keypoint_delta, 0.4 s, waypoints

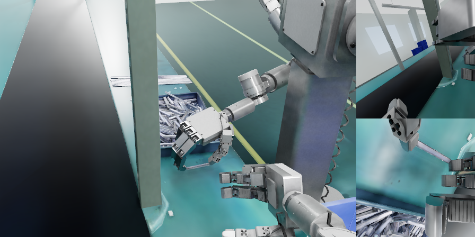R 60 645 879, -9 100 -1, 99 9 9, 66, tips -58 -53 144, -82 -139 145, -47 -138 137, -5 -90 64. L 100 502 524, -94 33 -8, -9 -1 100, 128, tips -61 48 147, -94 190 126, -73 218 119, -11 105 32. Camera 710, 0 49 87, 100 0 0

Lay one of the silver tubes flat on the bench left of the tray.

R493536466516503538508493530t500500500i500500500m500501500r500500500 L500500500500500505500500496t500500500m500500500
